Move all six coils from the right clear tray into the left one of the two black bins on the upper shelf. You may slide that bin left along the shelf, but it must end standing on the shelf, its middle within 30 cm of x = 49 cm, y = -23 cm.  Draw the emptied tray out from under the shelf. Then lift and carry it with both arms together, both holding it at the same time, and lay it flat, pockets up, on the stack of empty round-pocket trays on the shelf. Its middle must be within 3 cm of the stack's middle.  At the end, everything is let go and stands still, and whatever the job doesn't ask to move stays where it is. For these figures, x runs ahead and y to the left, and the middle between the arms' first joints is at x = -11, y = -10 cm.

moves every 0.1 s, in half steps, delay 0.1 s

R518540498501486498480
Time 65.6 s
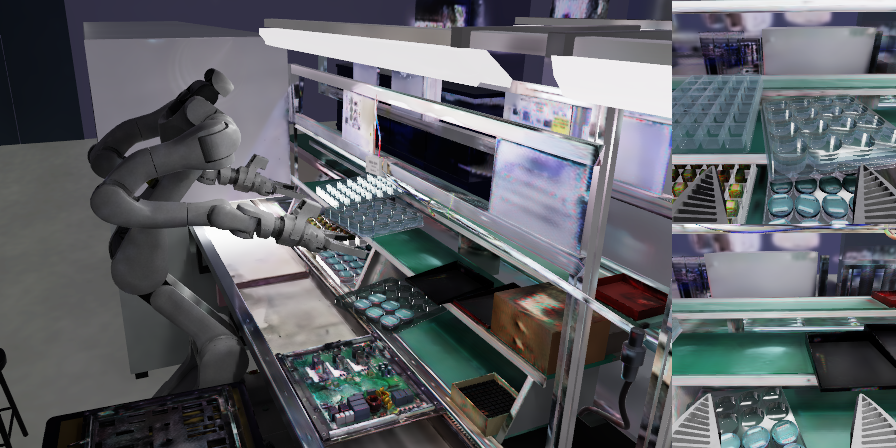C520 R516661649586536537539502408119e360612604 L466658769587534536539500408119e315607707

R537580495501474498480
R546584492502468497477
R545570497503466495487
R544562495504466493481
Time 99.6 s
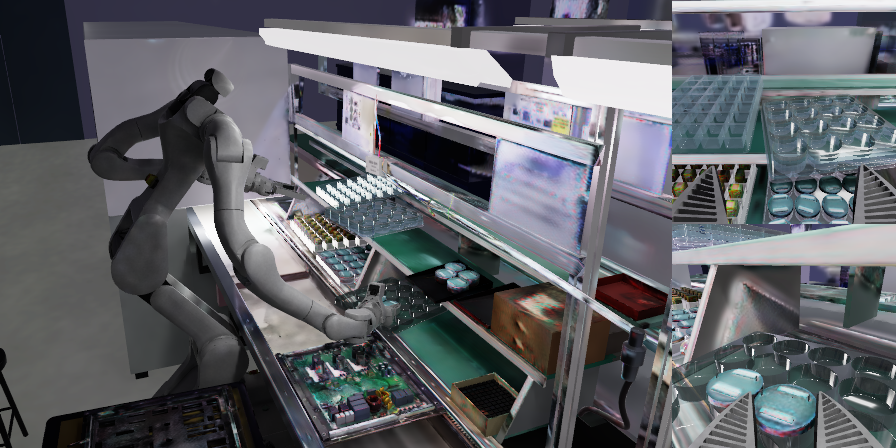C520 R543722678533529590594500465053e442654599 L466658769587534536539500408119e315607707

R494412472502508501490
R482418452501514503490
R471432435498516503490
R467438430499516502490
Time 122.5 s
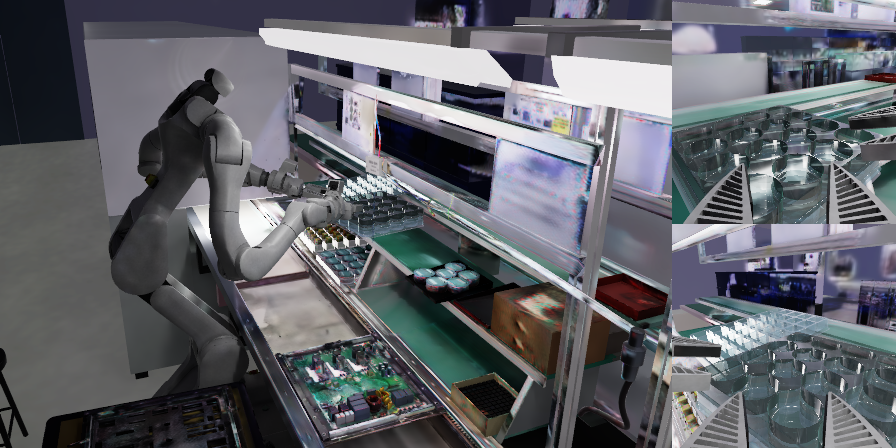C520 R510663747531525592595500468072e430657605 L495663772596522484484501401073e334617767

R438504474499500502506 L436504477499498502505
R476508489 L476504489
R498504496 L495500497
R497504498
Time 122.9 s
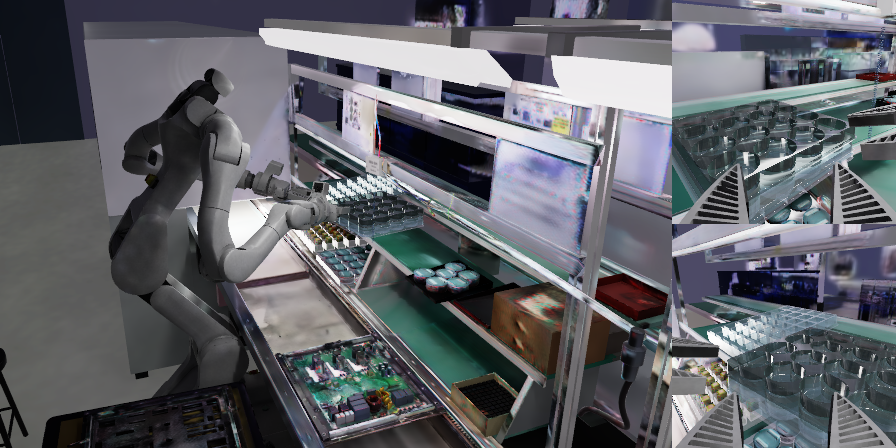C520 R500663742531525592595500468079e421654599 L484664767596522484484500401078e326612760

R498504499
R498506499
R498504499
hold
hold
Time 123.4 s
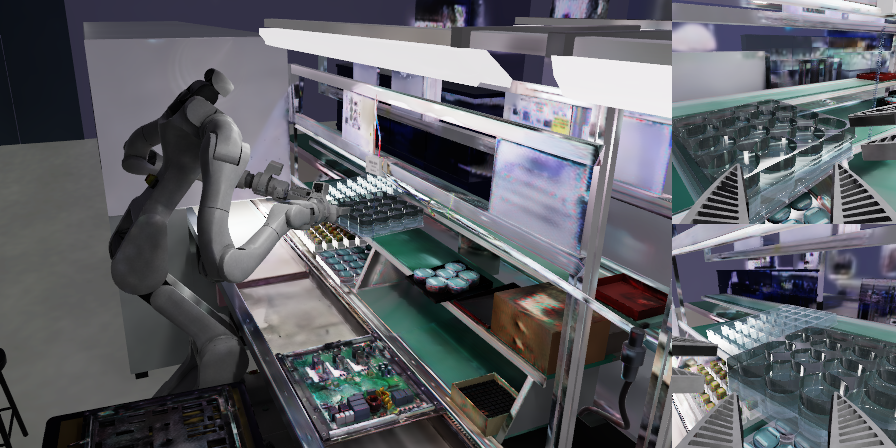C520 R500664742531526591595500468079e421654598 L484664767596522485484500401078e325612759

hold
hold
hold
hold
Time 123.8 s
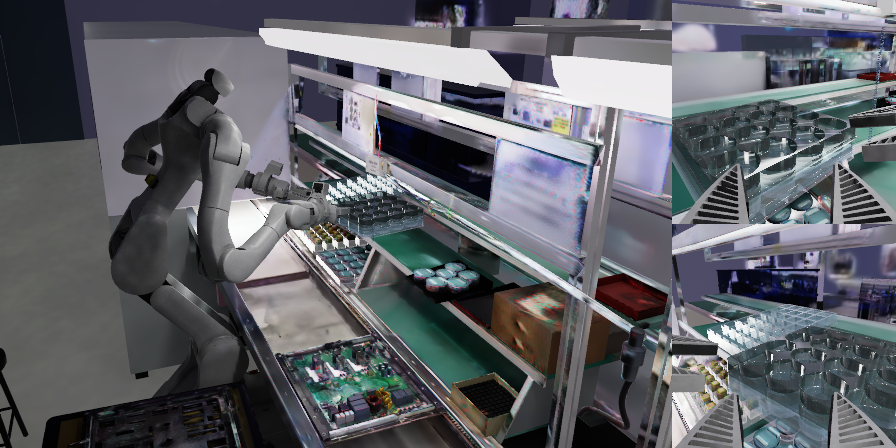C520 R500664742531526591595500468079e421654598 L484664767596522485484500401078e325612759

hold
hold
hold
hold
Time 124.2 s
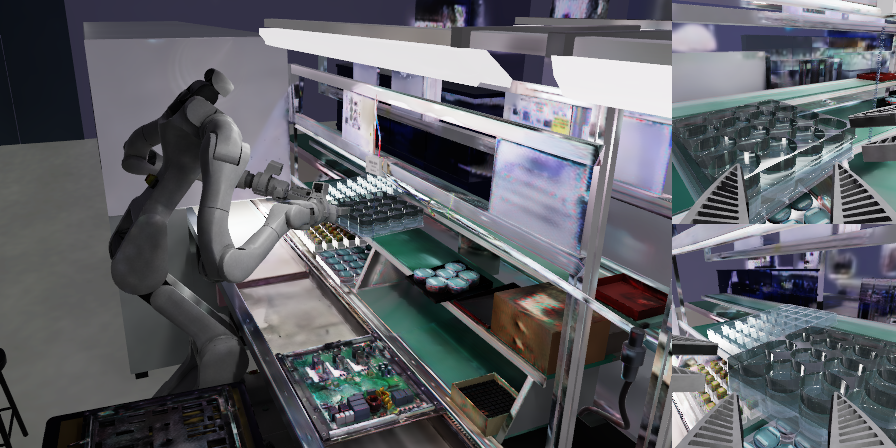C520 R500664742531526591595500468079e421654598 L484664768596522485484500401078e325612759

hold
hold
hold
hold
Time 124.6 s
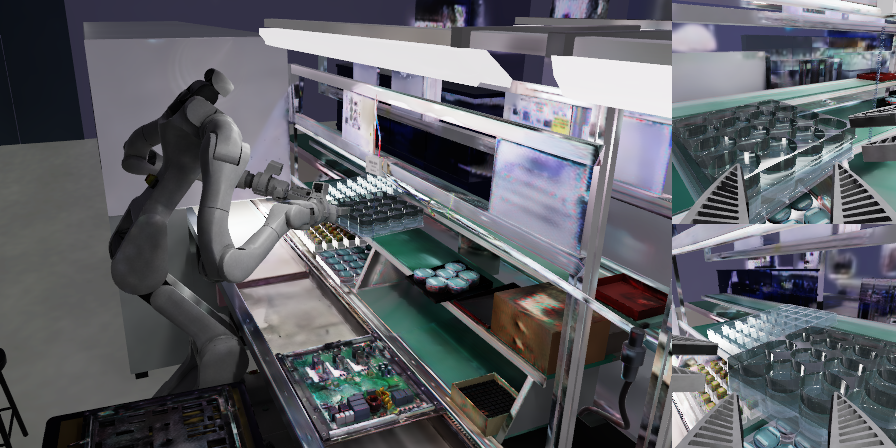C520 R500664742531526591595500468079e421654598 L484664768596522485484500401078e325612759

done
